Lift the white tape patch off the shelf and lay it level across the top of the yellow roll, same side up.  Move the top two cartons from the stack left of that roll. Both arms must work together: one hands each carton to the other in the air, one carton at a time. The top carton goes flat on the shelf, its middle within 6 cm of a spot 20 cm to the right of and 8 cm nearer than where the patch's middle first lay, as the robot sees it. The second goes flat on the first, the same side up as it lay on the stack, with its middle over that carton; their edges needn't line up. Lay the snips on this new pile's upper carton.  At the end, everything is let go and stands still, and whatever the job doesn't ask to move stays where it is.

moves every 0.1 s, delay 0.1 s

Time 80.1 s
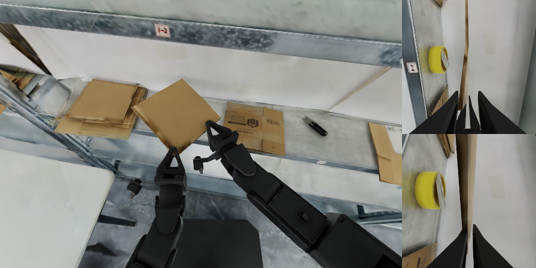C560 R508615325449502586498400501006e594606236 L485613303498500600500400500025e447603186

R513499496501502501495 L498500471
R526501492500504500495 L495503474
R539503487499506499495 L494502485
R534503489499505499495 L494498494
R532500490499505500495 L493497495
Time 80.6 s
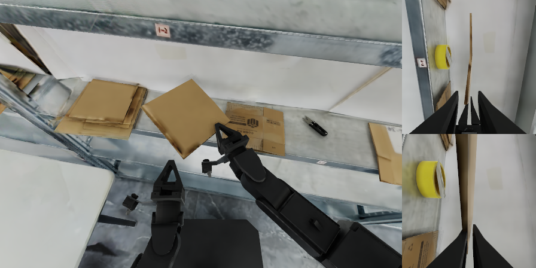C560 R518615322453501588498400500006e599604231 L484614294499501600500400501025e445600181

R534497490500506501495 L492499495
R541498487500507500495 L491500493
R531502490499505499495 L493501494
R529500490500504500495 L492500494
R532497489500505501495 L491500494
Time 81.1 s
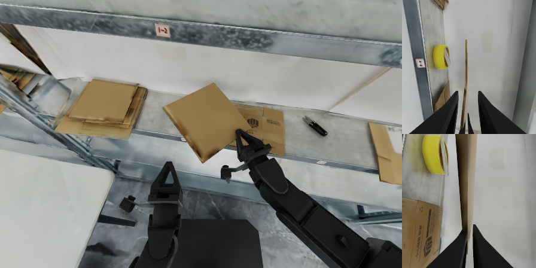C560 R531614318461500592500400500006e607600222 L483613292500500600500400500025e443599179

R542501486499507499495 L489501493
R530501490500504499495 L490501495
R528499491500504499495 L490500496
R533498490500506500495 L489500496
R542501486499507499495 L488501494
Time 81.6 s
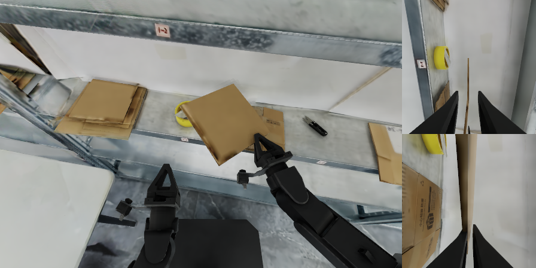C560 R546613313469499595500400499006e614595215 L481613291499500600500400500025e441598178

R530503489499504499495 L490501495
R528499491500504499495 L490501496
R533499490500506500495 L489500496
R541501486499506499495 L487500495
R529502490499504499495 L489500496
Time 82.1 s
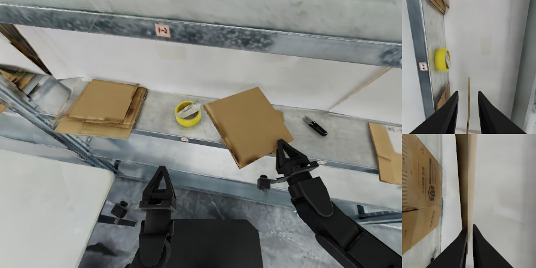C560 R561614308477500597500400500006e620588208 L479614289499500600500400500025e439597177

R530502492499505499495 L490500497
R535502490500506500495 L490500497
R542505486499507498495 L488500495
R531507490498505497495 L490500496
R530505492498505498495 L490500496
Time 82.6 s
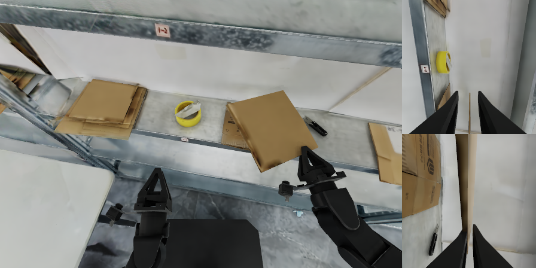C560 R573613304485499599501400499006e625582203 L476614288499500600500400500025e438595176

R535503491499506499495 L490500497
R543505487499507498495 L489500496
R532507490498505498495 L491500496
R531506491498505498495 L491500496
R535503490499506499495 L490500496
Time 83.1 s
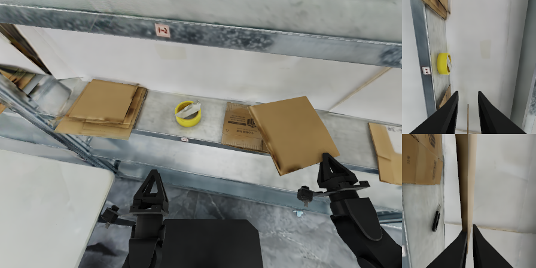C560 R588614299494499600502400499006e629575199 L474613287499500600500400500025e436594175

R543505488499507498495 L489500496
R531506491498505498495 L491500497
R531505491498505497495 L492500497
R535503489499506499495 L493500498
R543504487499507498495 L492501497
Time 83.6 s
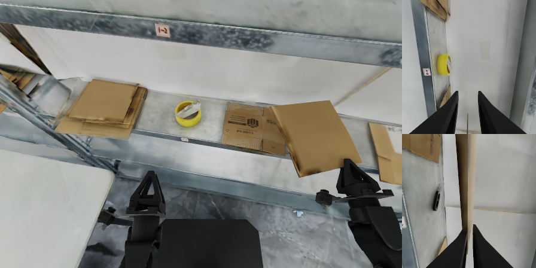C560 R603615295504499600502400499006e631570196 L473613286499500600500400500025e435593174

R531505491498505497495 L493500497
R530505491498505498495 L493500497
R535503490500506499495 L493500498
R543505488499506497495 L493500498
R532505491498504497495 L493500498
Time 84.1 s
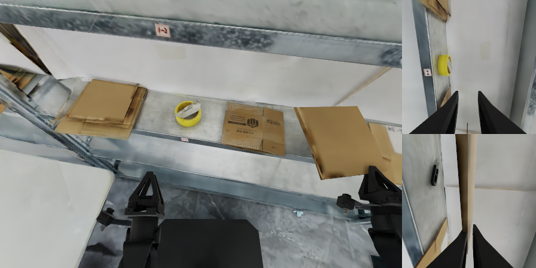C560 R618617290514499599502400499006e633566194 L472613286499500600500400500025e434593174

R531505491498504498495e502494495 L493500498
R535505490499505499495e500496495 L493500498
R543508487499508498495 L493500497
R529509489498506499495 L495500498
R528509489499505499495 L497500499
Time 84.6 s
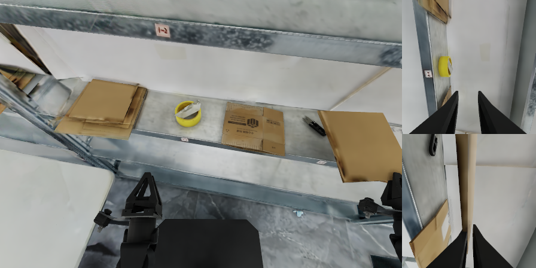C560 R633619286521500598500400500006e634564193 L471614285498501600500400501025e433592173

R534508488500505499495 L496500499
R542511486498507498495 L496500499
R531508490498505498495 L497500499
R529506491500504499495 L498500499
R535506491500505500495 L498500499
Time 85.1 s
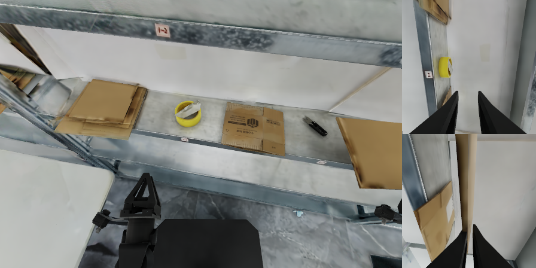C560 R644622282527501596501400501006e634564193 L470613285498501600500400501025e433592173

R542509490499507498495 L497500499
R529504494500505498495 L497501499
R529505495501505498495 L498500499
R534509494501505499495
R537511493500507499495 L499501500
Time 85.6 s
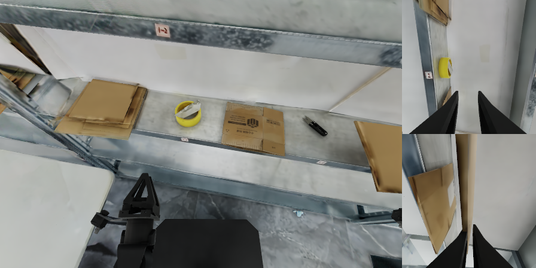C560 R660626279532500595500400500006e633567195 L469613285498501600500400501025e433592173

R535517492499507499495 L498501500
R533521494500507500495 L498500500
R526516495500507500495
R521516495500505500495 L499500499
R520518497500504500495
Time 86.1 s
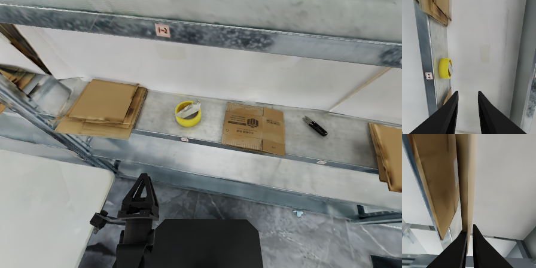C560 R672632278537500593499400501006e630574200 L469613285497501600500400501025e432591173

R520519497500506500495
R513517496500505500495 L499500500
R508514494500503500495
R505512495500503501495
R503509496500503501495
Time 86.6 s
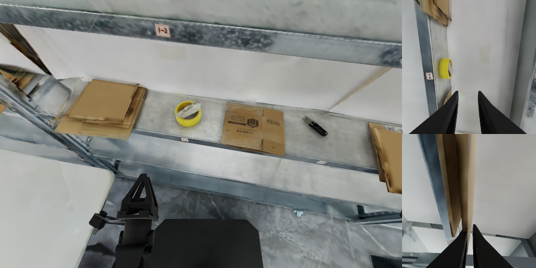C560 R677639278540500591499400501006e628579205 L468613285497501600500400501025e432591173

R502506497
R501505498
R500504498
R500504497501502501525
R500503498501502501525
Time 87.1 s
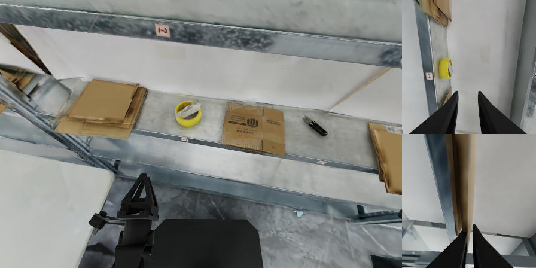C560 R678640278541501591498400501010e627581206 L468613285497501600500400501025e432591173

R500504498501502501520
R500503498
R499502495
R497501491
R491499482
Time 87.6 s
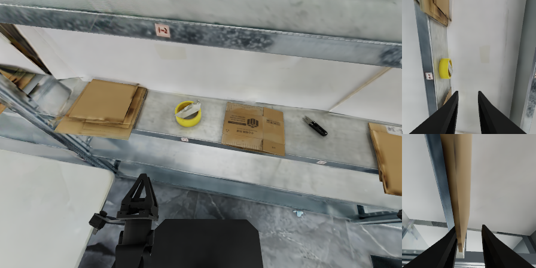C560 R678640277542499591499400500029e626581204 L468613285497501600500400501025e432591173

R487499472
R484489471
R485479475
R486478487500496500500
R493473499500495499500
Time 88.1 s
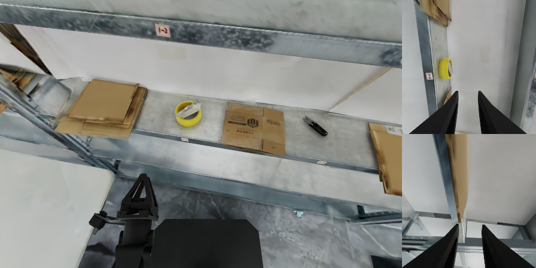C560 R672637262545502589501400502029e627575193 L468613285497501600500400501025e432591173

R498470505501497498500
R496471503500496498500
R496478501500496499500
R495482502500496499500
R498485503500497499500
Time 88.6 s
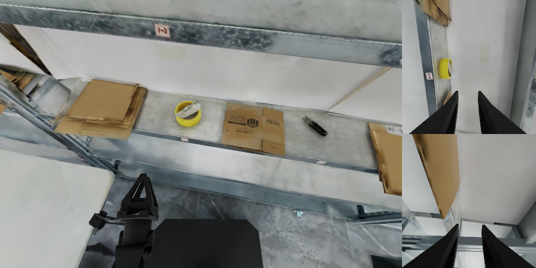C560 R671627261545500589501400500029e630566188 L468613285497501600500400501025e432591173

R498486505499496499500
R499487505499497499500
R499487504500497499500
R498487504500497499500
R498488503499497499500
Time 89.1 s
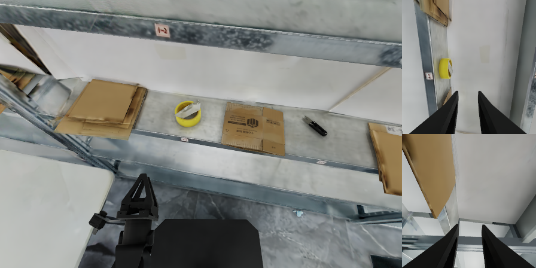C560 R671623261545500589501400500029e632562187 L468613285497501600500400501025e432591173

R499490504499497498500
R499492506500497498500
R498495506500497499500
R499495505500497499500
R499495505500497499500
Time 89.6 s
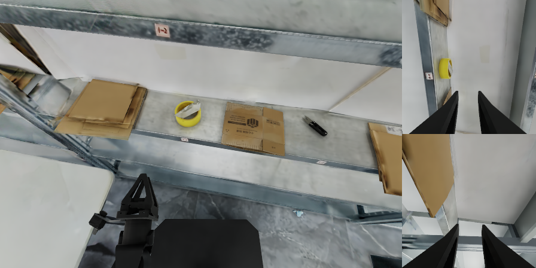C560 R671622261544500590500400500029e633560186 L468613285497501600500400501025e432591173

R499495505
R500496504
R500498502
hold
hold
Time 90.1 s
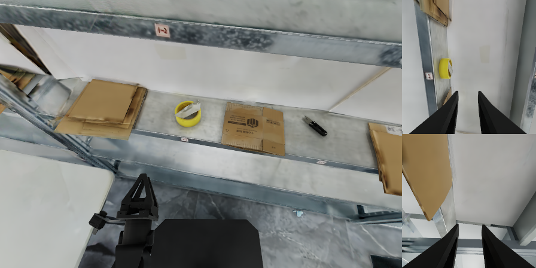C560 R671621262543500590500400500029e634559187 L468613285497501600500400501025e432591173

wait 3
R497500503498500502500
R494501507497500504500
R486499517496498508506
R480500524494498511506
R475498529493498514506
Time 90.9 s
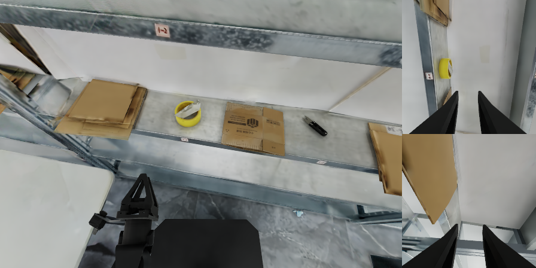C560 R668621267543511590508401508034e636555189 L468613285497501600500400501025e432591173

R472499532492498516500
R476499523495497511500
R476498523495497511500
R477504522491500515500
R479499521495498511500
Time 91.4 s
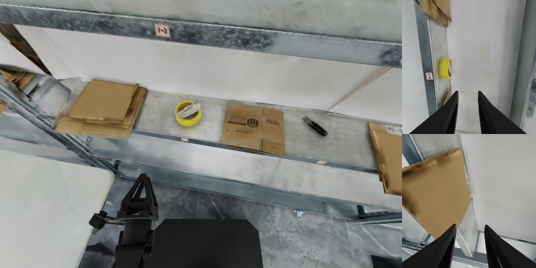C560 R659623278538533586531407522036e643545196 L468613285497501600500400501025e432591173

R477495526496497511506
R478502525492500514506
R480495525496498509500
R480492529497498510500
R479499528493500514500
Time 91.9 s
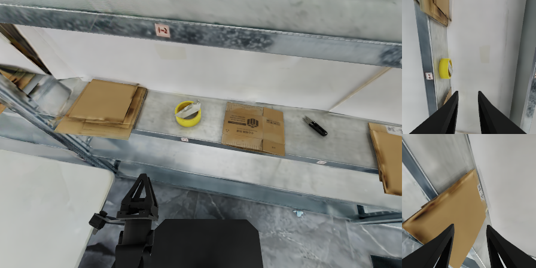C560 R651624288528550582547418533041e647539205 L468613285497501600500400501025e432591173

R482494526497498509500
R481491530497498510506
R478501526492500515506
R483495526497499509500e502502512
R483492528497499509500
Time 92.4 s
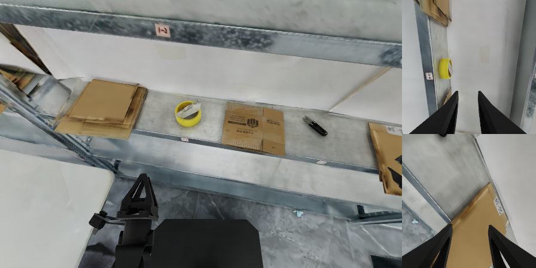C560 R642622301516562577561432542046e649537212 L468613285497501600500400501025e432591173

R478502525492500514500
R485496525496499509500
R488494528497500509500
R484504524491501512500
R489500524496501509500
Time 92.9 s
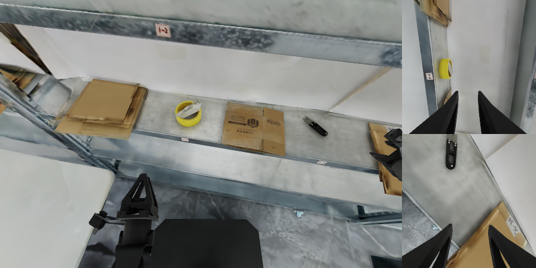C560 R632623310501575566571454553046e649541219 L468613285497501600500400501025e432591173

R487504525497502510500
R480517520492501513500
R481512523496502512500
R484511524496502510500
R482517524494501511500
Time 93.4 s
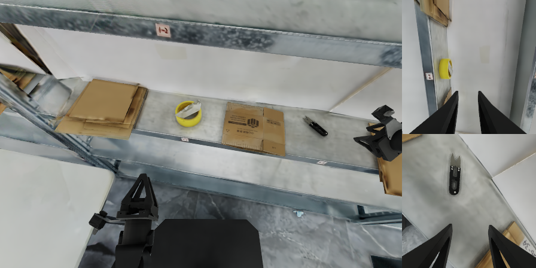C560 R626624320490579560576467556046e647549225 L468613285497501600500400501025e432591173

R481515524497502511500
R481516522495502510500
R482517521494501510500
R479514527496502510500
R485511516497501507500
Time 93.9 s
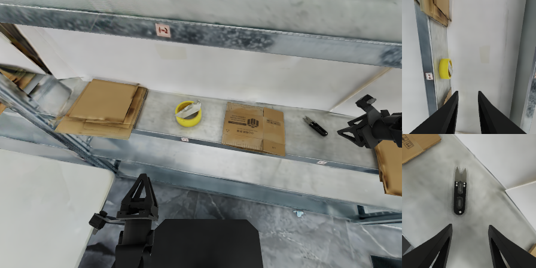C560 R619629330479582553580484557046e642559234 L468613285497501600500400501025e432591173

R487510512498500506500
R488509512497501506500
R484509515498501507500
R483509513498500506500
R486508510498500505500
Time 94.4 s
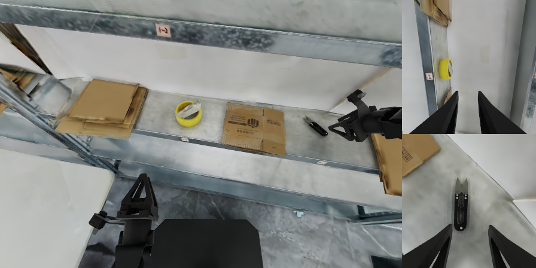C560 R616633335473583549581493558046e639564240 L468613285497501600500400501025e432591173

R488505509499500504500
R487505509499500504500
R486506509499500505500
R484506510499500506500
R486505508499500504500
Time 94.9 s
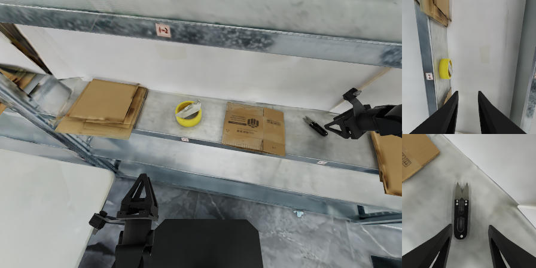C560 R614634337470583547582497558046e638566243 L468613285497501600500400501025e432591173

R489504506
R489502505
R490502505
R489502505
R489502504
R491502503
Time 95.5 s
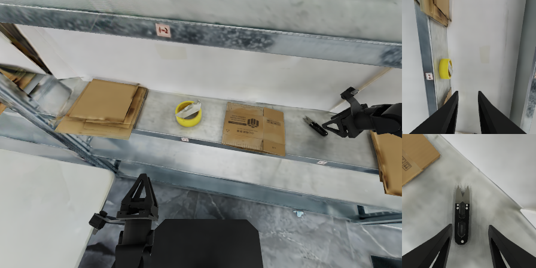C560 R612635338469583547582498558046e637567245 L468613285497501600500400501025e432591173

R496501501
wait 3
R498504499
R496507498
R496513496
R496517494499499500500
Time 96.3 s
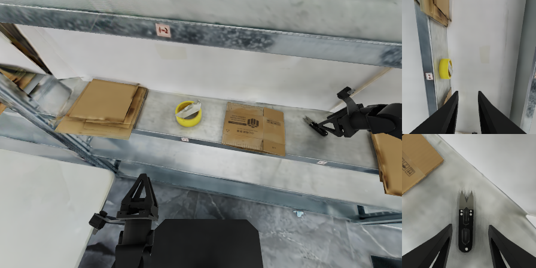C560 R610636339467581548582499558046e636568246 L468613285497501600500400501025e432591173

R499519493
R500518494
R501515495
R501512496
R501508496
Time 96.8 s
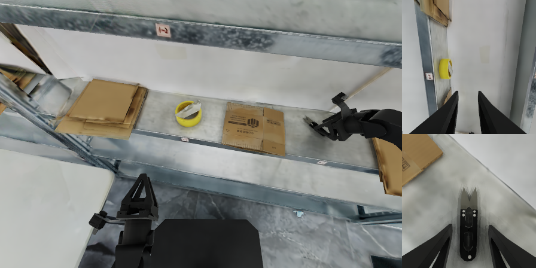C560 R610641338467582547582500558046e634570246 L468613285497501600500400501025e432591173

R501506496
R500504497499499499495
R500504497499499499495
R500504498500499499490
R500503498500499499490
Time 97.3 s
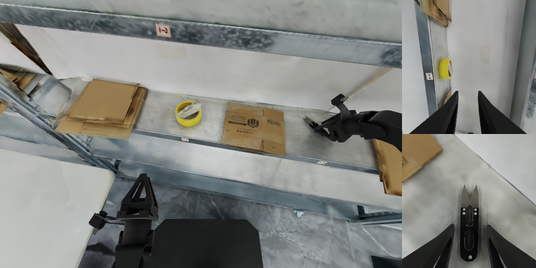C560 R610642338467582547581500558039e634570247 L468613285497501600500400501025e432591173

R500503498499500500490
R500503498499500500490
R500502499500500500490
R500501499500500500490
R500500499500500500490
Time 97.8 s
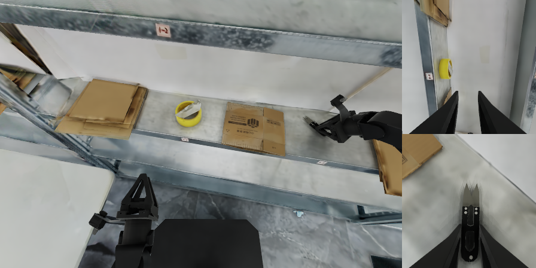C560 R610643338467582546581500558021e634571247 L468613285497501600500400501025e432591173

R500500500500500500490
R500500500500500500491
R500500500500500500495
R500500500500500500495
R500497500500500500495
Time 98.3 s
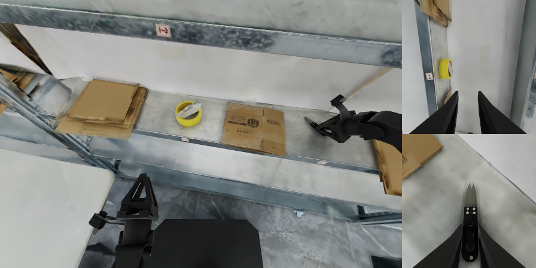C560 R610643338467582546581500558019e634571247 L468613285497501600500400501025e432591173

R500494500500500500505
R501487500
R501480500
R502471501
R509466500
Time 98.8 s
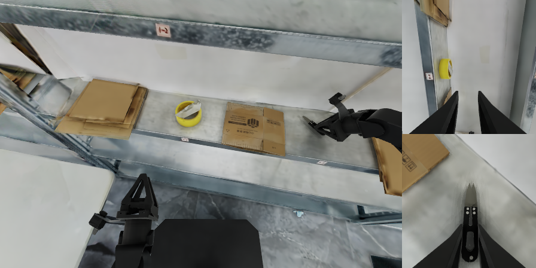C560 R607638337466583545581502559019e635570246 L468613285497501600500400501025e432591173

R511469501
R508476500
R505486499
R506492499
R508494499
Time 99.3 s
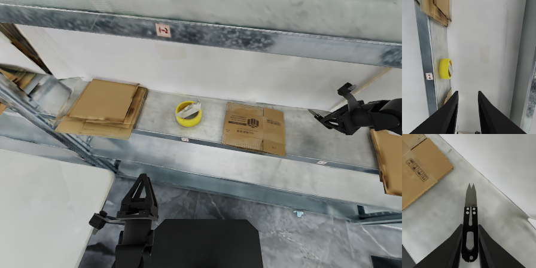C560 R607631338466582546581501559019e637567244 L468613285497501600500400501025e432591173

R509495499
R509495499
R508495499
R507495500
R502497500
hold
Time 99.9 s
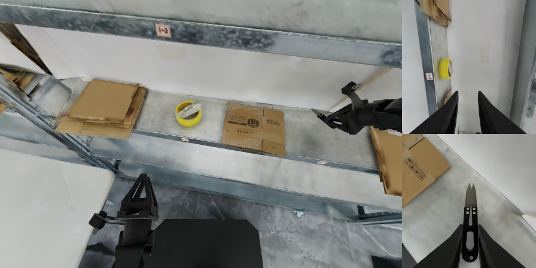C560 R609629338467582546581500558019e638566243 L468613285497501600500400501025e432591173

hold
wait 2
R508500496500502500500
R515500492500504500500
R526500486500508499500
R531499484500510499500
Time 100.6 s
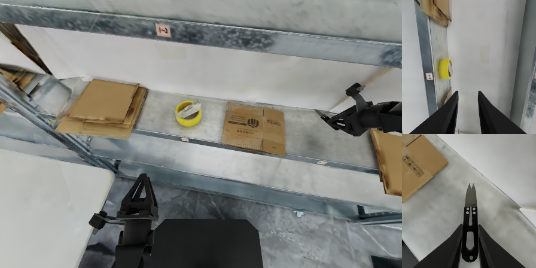C560 R613629335469582547584500554019e639564241 L468613285497501600500400501025e432591173

R527499484500508499500
R527499485500508500500
R528498484501509500500
R532500482500510499500
R532500482499510499500
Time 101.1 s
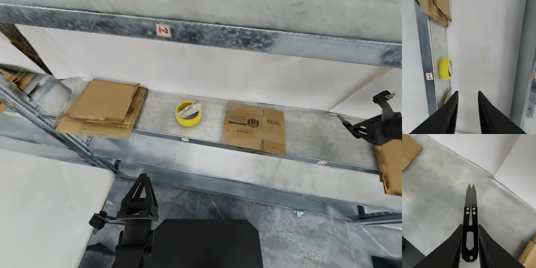C560 R630629326479582553593500537019e643558231 L468613285497501600500400501025e432591173

R532499483500510500500
R531499483500510500500
R534500482500510499500
R534500482500510499500
R535501481499511499500
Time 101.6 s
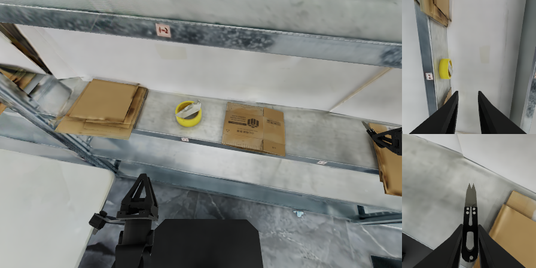C560 R644628318488582556598500521019e646552224 L468613285497501600500400501025e432591173

R537502481499511499500
R537503481500510499500
R533504483499509499500e500498490
R532509483499508499500e499503493
R531513485500507500500
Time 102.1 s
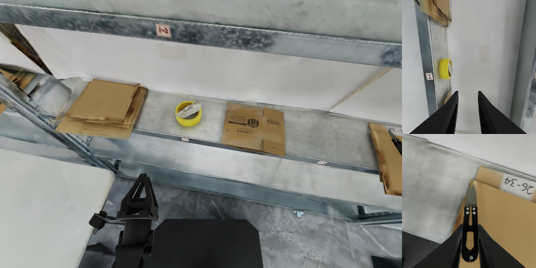C560 R659627311497581558600499507019e647548219 L468613285497501600500400501025e432591173

R530521481498506500500
R529524480498506500500
R520524485499505501500
R511524489499504501500
R502521495
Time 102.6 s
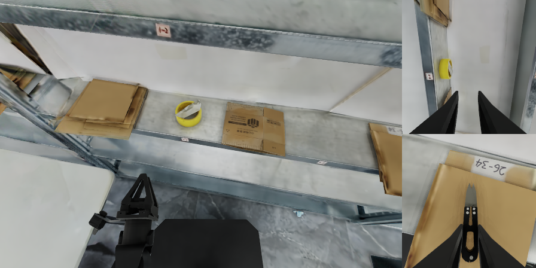C560 R671633305502582557600498500019e647549219 L468613285497501600500400501025e432591173

R498519497
R497515499
R497514499
R496512499
R496510499
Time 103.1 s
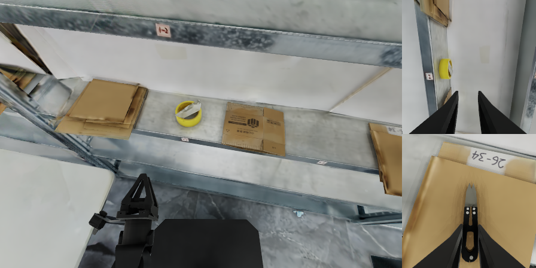C560 R672636304502582557600498499019e646552220 L468613285497501600500400501025e432591173

R495510498500500501526
R495510498500500501526
R495511497499500501518
R496508499
R498501500
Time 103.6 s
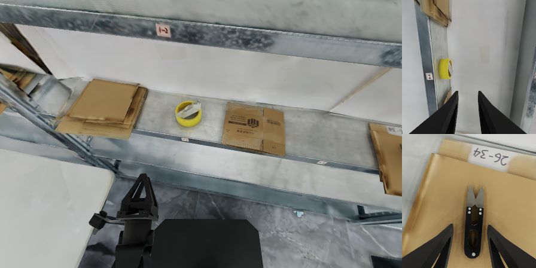C560 R671638304501582557600499499044e646552219 L468613285497501600500400501025e432591173

R500494500
R500484498
R499474497
R500460490
R500449486
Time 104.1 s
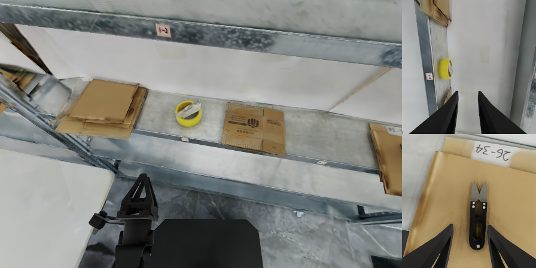C560 R671632301501582557600501496044e646547215 L468613285497501600500400501025e432591173

R495447481500496498500
R490449482500496499500e501463468
R489460488501497499500e496484469
R491470496504498500500
R492489495
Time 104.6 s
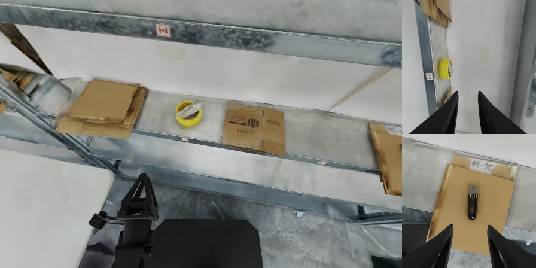C560 R670612293502582557600499498044e648532205 L468613285497501600500400501025e432591173

R496499495
R497500499
R497499500
R497500499
R497500499
R498500499
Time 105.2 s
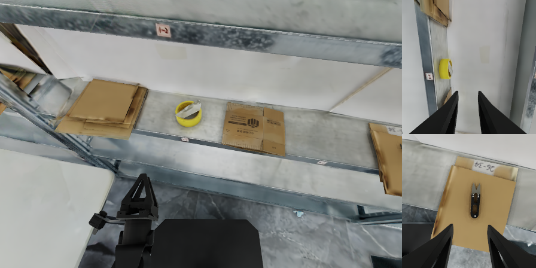C560 R669611292501582558600499499044e647532202 L468613285497501600500400501025e432591173

hold
hold
hold
hold
hold
